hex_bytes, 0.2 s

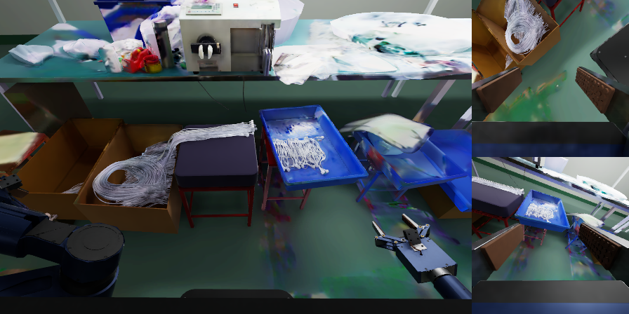R 450 614 319, 0 38 92, 95 -30 12, 75. L -525 505 305, 0 95 30, 74 20 -64, 75. Base. Camera 651, 0 73 68, 100 0 0

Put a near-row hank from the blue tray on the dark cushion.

8008008008008008000008017FF7FC80080080001787B815800
